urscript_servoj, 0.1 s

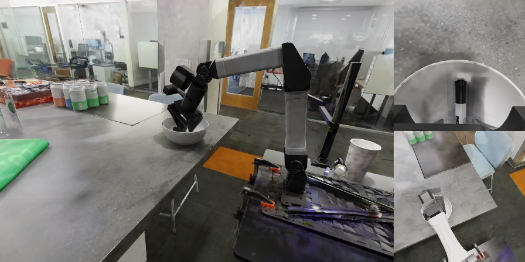R joints 5 102 87 -48 10 18, 401 18 29, 46 -13 -88, -27 -96 0, 47. Camera 96 643 345, 36 -84 -40, -91 -41 5
servoj([0.0821, 1.7769, 1.5124, -0.8292, 0.1685, 0.3118])
rq_move(93)

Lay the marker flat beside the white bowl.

rq_move(246)
